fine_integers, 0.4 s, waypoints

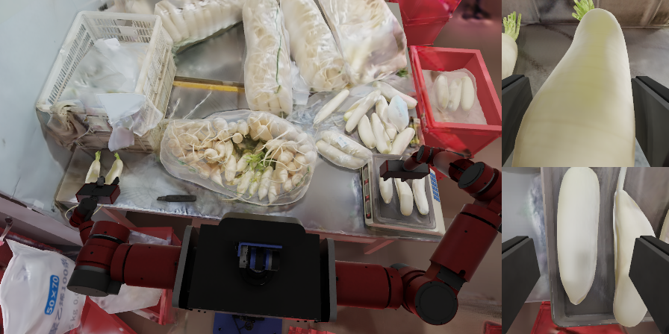R 465 -542 215, 17 -11 -98, -2 -99 11, 59. L 415 697 49, 85 3 -52, 3 -100 0, 59. Camera -104 13 1317, 45 3 -89, 9 -100 1
46534,-54175,21484,30207,-170,2527,5851,41460,69689,4881,-27184,-436,-15317,5865

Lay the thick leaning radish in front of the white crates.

46541,-54158,21486,30207,-171,2555,5719,41436,69681,4482,-27172,-433,-15315,1782
